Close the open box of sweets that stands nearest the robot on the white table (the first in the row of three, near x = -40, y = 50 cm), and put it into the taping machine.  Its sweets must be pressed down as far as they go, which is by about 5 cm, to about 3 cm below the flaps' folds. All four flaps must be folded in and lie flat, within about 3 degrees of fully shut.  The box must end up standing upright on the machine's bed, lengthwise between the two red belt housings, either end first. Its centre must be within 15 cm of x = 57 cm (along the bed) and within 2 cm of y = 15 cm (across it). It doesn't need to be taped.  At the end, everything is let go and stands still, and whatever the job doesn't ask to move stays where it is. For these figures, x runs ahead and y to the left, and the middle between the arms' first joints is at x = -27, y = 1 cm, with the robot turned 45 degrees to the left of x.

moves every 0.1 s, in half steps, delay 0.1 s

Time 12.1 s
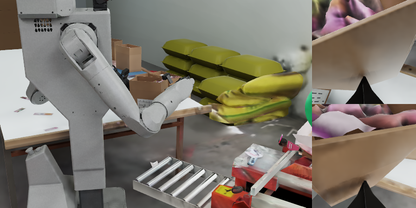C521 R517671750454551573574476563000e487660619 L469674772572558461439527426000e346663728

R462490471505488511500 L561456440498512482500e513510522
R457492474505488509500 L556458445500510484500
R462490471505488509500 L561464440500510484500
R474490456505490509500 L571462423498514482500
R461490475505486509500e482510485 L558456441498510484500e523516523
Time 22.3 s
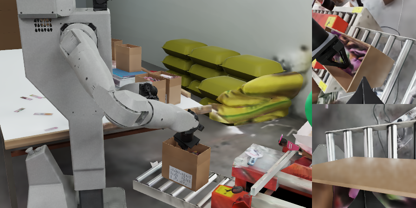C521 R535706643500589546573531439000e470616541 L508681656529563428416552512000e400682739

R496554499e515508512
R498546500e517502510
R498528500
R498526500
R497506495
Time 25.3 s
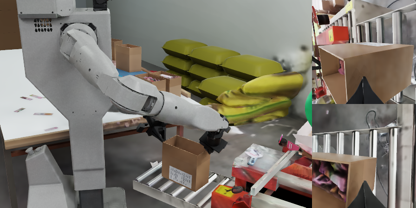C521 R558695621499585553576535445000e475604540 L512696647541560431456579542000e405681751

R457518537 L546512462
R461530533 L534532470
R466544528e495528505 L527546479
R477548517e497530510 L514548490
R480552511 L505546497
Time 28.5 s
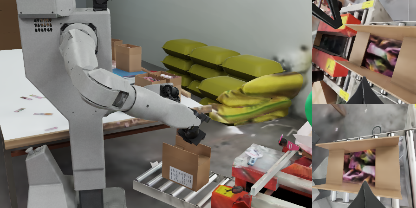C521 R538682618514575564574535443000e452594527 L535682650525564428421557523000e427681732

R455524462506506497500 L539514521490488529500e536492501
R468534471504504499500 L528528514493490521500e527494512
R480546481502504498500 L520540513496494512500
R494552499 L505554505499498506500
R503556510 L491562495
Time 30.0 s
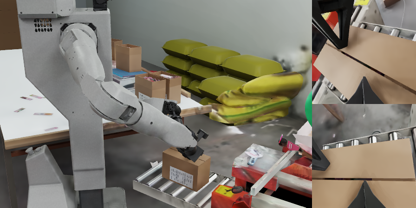C521 R542702626519570569573537443000e458605531 L533701642521562424412545512000e425681730

R485506488494504497500 L505498507
R478490483493510491500 L515480512
R465472473492518483500 L530460516499498504500
R452454467495520479500 L544442518497498506500
R454462470496518481500 L545452522497496506500e547490510
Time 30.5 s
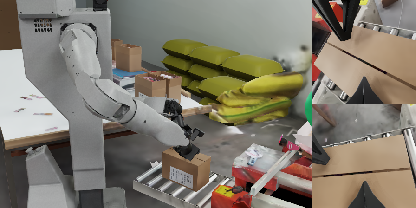C521 R537697623535569563570525433000e453601529 L536698645518564425409540513000e429680731

R463482475496514487500 L535468513495496505500e539490513
R470494486497510490500 L521486511497498506500
R477494491499506492500 L514500514499498506500
R483496492499504494500 L511500512499498506500
R487494490499506494500 L511496510499498506500
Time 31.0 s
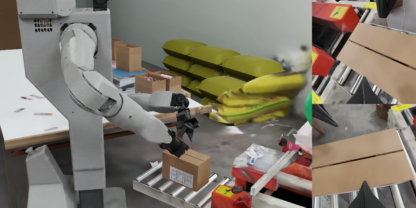C521 R531694620547566558566518427000e444594525 L542692646517562424407537509000e436679732

R487496490499506494500 L513494508
R483496492499506494500 L513492508497498504500
R483498490497506494500 L513492510e516496514
R489498492 L507496505e512496516
R495500495 L505496505
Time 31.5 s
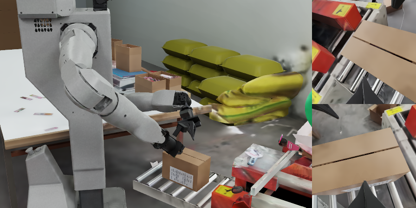C521 R528693618553564555563514423000e442592524 L545690648516561423406534508000e438678733

L503500505
hold
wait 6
R500516498500502498500 L504516499
R500530498499504494500 L511530495
R496546497497508492500 L513542492
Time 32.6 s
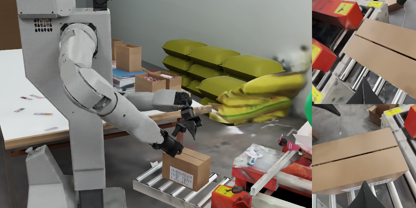C521 R528694618556563554562511422000e442593524 L546694649517562423406533507000e440678733

R496554499499508492500 L516544488500500502500
R496556501499508492500 L516542486
R500554500499508490500 L516540484e518494498
R501554504499508490500 L515540482e518494500
R501554506499508492500 L512540484
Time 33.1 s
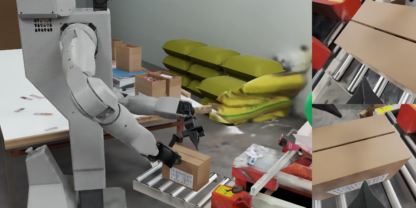C521 R528707616566558548556504417000e445600526 L549706645516562423406532507000e441677732

R507532519501504494500 L497524477
R516510530 L482510469
R518488533507498495500e503522506 L473496460498506500500
R518476531509498493500e497514504 L464494455496510501500e496502499
R510474532511496493500 L459496458496512501500e497500504
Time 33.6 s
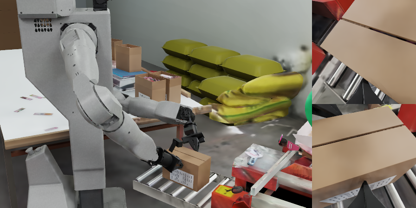C521 R531711619569555547554503416000e448606528 L549710642517562424406533506000e442677730

R509470536513494494500 L446498450495516503500
R526462530511492491500 L462490440494514503500
R543454524512490489500 L473482428494514503500
R561448514512490489500 L491472418492512503500
R574442508510492487500 L500464411492512501500e543482467
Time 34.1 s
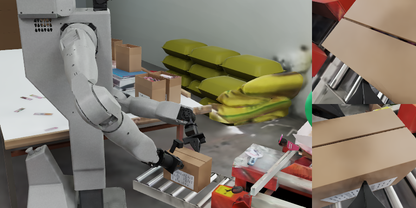C521 R532711617567554550557506418000e447606528 L552710639518563424406534506000e446675730

R582436505510492485500 L502458411492512501500e546478472
R584432509512492484500 L503452416490514501500
R583434511510494483500 L503456416490512501500
R580440509510494485500 L498466413490514503500
R575446510510494487500 L496472413489516505500e545472468
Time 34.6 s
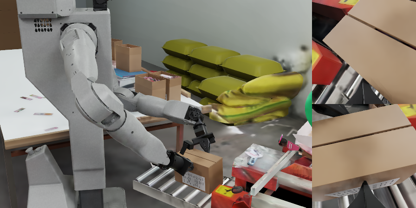C521 R543708610566554552559505420000e448605528 L563706631521562425407535504000e456670725

R577446510510496485500 L495474415492516503500e548470472
R565444525510496485500 L483474431494516501500
R563444527512498485500 L481474433492514503500
R561448526512496487500 L477480430490516503500
R555450528510496487500 L473482432492516503500e524482485
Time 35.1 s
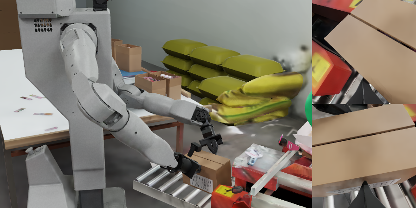C521 R549709605566554553560506420000e449605529 L570706625521562424407535504000e465664722

R557446528510496485500 L473476434492514503500e525482491
R558444532512496485500 L472476440492516503500
R558442534512496485500 L474478442492516503500
R552444535510498485500 L466480441492516503500
R548444533510498485500 L464480441492514503500
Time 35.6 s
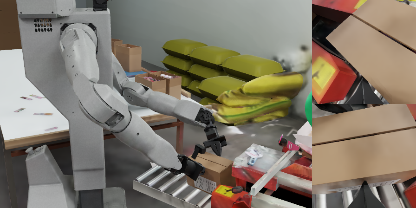C521 R553709603566554553560505420000e450606529 L574705623521562424407536503000e471660721

R552444531510496485500 L466480439492514503500e517486490
R554446532510496485500 L468480437492516503500e521482491
R556444534512498485500e509516507 L467478443494518503500
R551442537512498485500e509516507 L465478447494516503500
R540448536512498485500 L453482445493516505500
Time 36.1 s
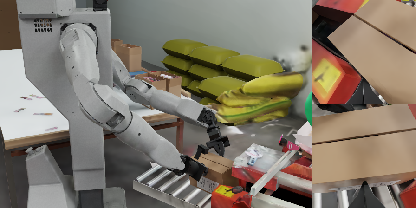C521 R556708601566553553560505420000e451607529 L577704621522561424407537502000e474658721

R531452537510496487500 L447484442493516505500
R531452539510496487500 L447484444493516505500
R533452539510496487500 L447484444493516505500
R533452537510496487500 L447484444493516505500
R533452539510496487500 L447484444491518505500
R533452539510496487500 L447484444491518505500
R534454535510498489500 L443476442491518505500
R532456531510498489500 L440470437490518503500
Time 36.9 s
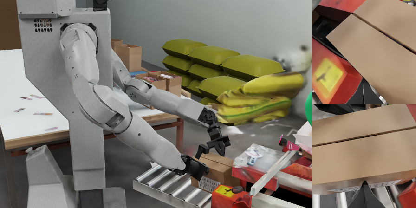C521 R556708601566553553560505420000e450607530 L577704621522561424407537502000e474658721

R532460529510496489500 L443472444490518503500
R534462529509496491500 L446476448490516503500
R532466529507498491500 L452486455491516505500e503498505
R530470530507498491500 L455496462493514505500e507496507
R525478526505500493500 L465506477499512506500
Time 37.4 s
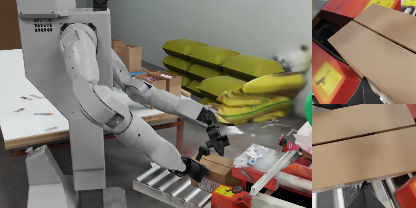C521 R556710599566554552560504420000e451607530 L576703620522559422407537502000e474658722

R522486519503500496500 L470514486501508506500
R515496506500502498500 L476520497501506506500
R511506495498502502500 L485528508503502506500
R490508483495506503500 L497520526503502506514
R469506474495508503500 L510510544505500505506e514492530
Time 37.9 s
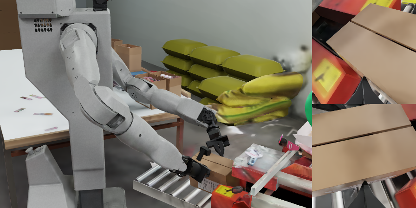C521 R557710599567555550558503418000e450607529 L576705623520561423406534502004e475657726

R453504488495514503500 L506484545504500503515e510496548
R446504511495518505500 L500464546500502500510
R441508536499518506500 L497446538498502498523
R445506549501518506500 L491448535498500500517
R445506545499520506500 L486450532498500500525
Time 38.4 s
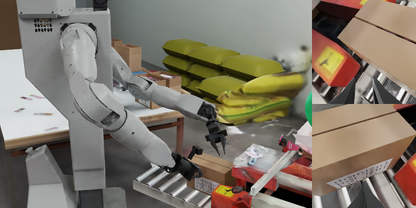C521 R547710600573558536544501410000e447605528 L575698632519562424406533503030e475658735

R448504543499518506500 L485454534498502500517
R447506545499518506500 L485458536498502500524
R448506543499520506500 L487456535498500500517
R445506547499520506500 L487454535498500500525
R445506547499518506500e493534509 L486454532500502500517
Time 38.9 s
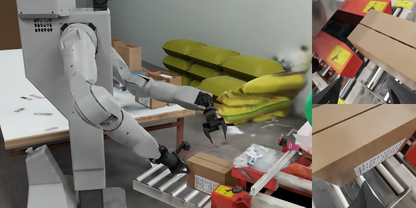C521 R535710609576562520526499403000e446608529 L573687640519560423406533502069e473659745

R456506555501516506500e496544514 L488458531500502500520
R458512557499520506500 L490462527498500498513
R476516569501512506500 L494478513498500498507
R504512571503504505500 L495494503
R516504543 L496500497
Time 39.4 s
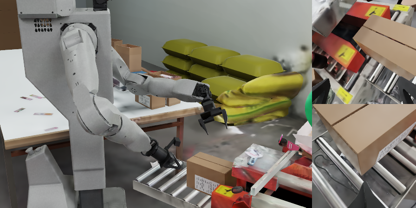C521 R528713624575565512515501401000e448618533 L572679647521560422406535502088e472659751

R524498532 L494500497
R525500524 L495500495
R527502524 L497500495
R521500527 L496500497
R515500522e500524512
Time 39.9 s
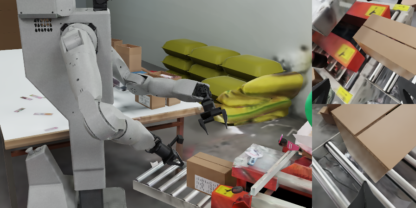C521 R532713629575565512515501401000e451624537 L571680647520560422406534502088e472659751

R514500516e496522512
R506506513
R500512514
R504508515
R508504513
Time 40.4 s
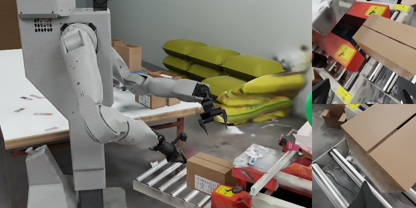C521 R536713632576564511514501401000e452628539 L571680647520560422406534502088e472659751

R507502509
R505500505
hold
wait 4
R511500495
R523500491
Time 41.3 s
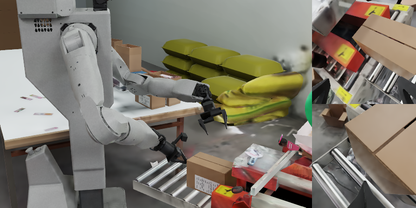C521 R536713633575565511514500401000e452629540 L571680647520560422406534502088e472659751

R532500484
R537496481
R540496475
R539498469
R542496459
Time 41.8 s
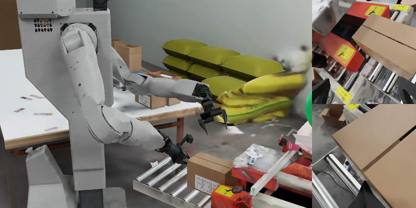C521 R543714631574565514516503401000e454628540 L571680647520560422406534502088e472659751

R547496448e493492493
R550496444496504497500e493494493
R541498447
R534502454
R539500453
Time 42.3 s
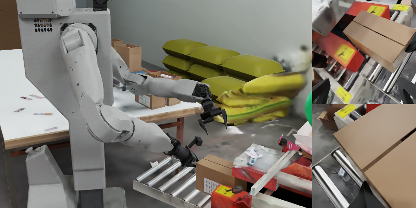C521 R552714623574565515517503401000e454627539 L571680647520560422406534502088e472659751

R547496448496504497500
R551494448497504495500
R551492452496504497500
R549496454
R546496456
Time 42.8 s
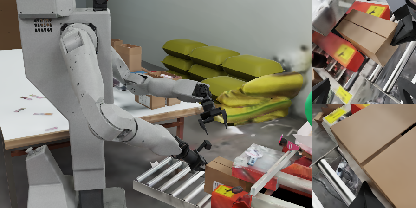C521 R563714614575565513516502401000e456626539 L571680647520560422406534502088e472659751

R546496458
R546496460
R546496460e501508504
R530494472e497508504
R524498475
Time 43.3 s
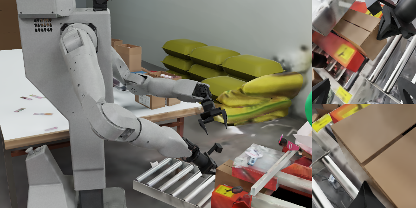C521 R572713607575565512515502401000e457626540 L571680647520560422406534502088e472659751

R521502477
R524502473
R519500478
R517498480
R517498480
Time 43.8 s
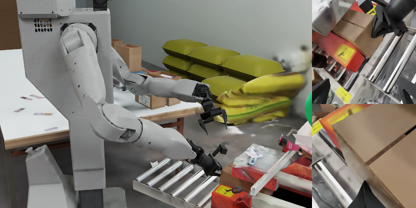C521 R576714605575565513515502401000e458627541 L571680647520560422406534502088e472659751

R517498480
R519496480
R519496478
R517494482
R512494487
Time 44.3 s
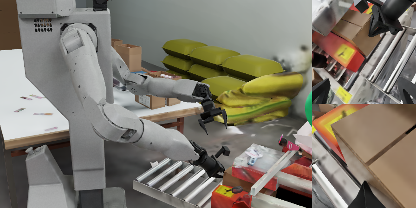C521 R578715602574566513515502401000e459627541 L571680647520560422406534502088e472659751

R507494491
R507494493
R507494493
R507496493
R505496495
R503496496
hold
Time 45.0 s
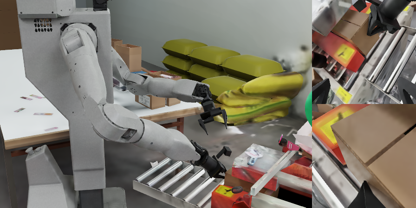C521 R579715601575565512515501401000e458626541 L571680647520560422406534502088e472659751

hold
R488488502
R475478505
R453464504500500500514
R434454511502498500509
R423446514502496502530
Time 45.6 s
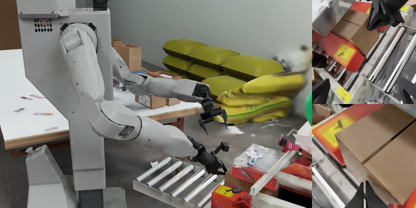C521 R574705601577563510513500401010e455620537 L571680647520560422406534502088e472659751

R421444505499498504523
R423438502501498504538
R427434500502496502527
R430438499499498504536
R432444499499498504524
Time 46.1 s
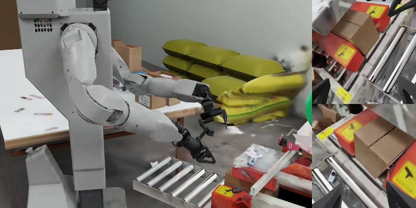C521 R557688600576564509513499401068e447605528 L571680647520560422406534502088e472659751

R445458505502496502522
R457472504502498502511
R473492504501498504506
R485506508
R488510511
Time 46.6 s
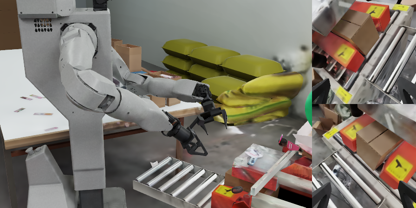C521 R550680600577563510513499401089e443594524 L571680647520560422406534502088e472659751

R488510511
R488510511
R489510509
R491510507
R495506505
R497502504
hold
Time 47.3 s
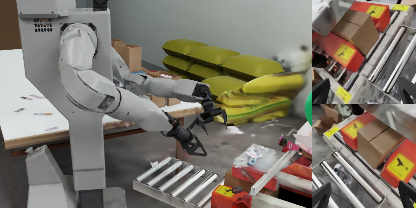C521 R550681600576564511514500401089e443594525 L571680647520560422406534502088e472659751

hold
hold
hold
hold
hold
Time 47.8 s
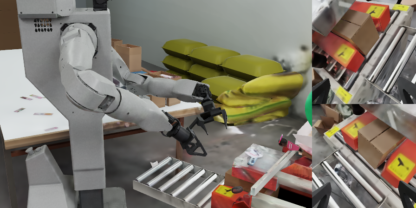C521 R550681601576564511514500401089e443594525 L571680647520560422406534502088e472659751

hold
hold
hold
hold
hold
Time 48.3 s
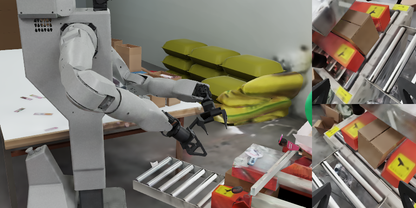C521 R550681601576564511514500401089e443594525 L571680647520560422406534502088e472659751

hold
hold
hold
hold
hold
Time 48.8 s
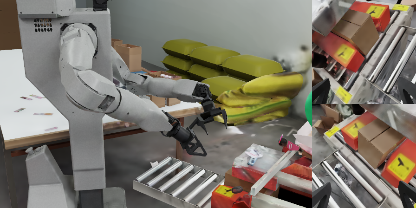C521 R550681601576564511514500401089e443594525 L571680647520560422406534502088e472659751

done
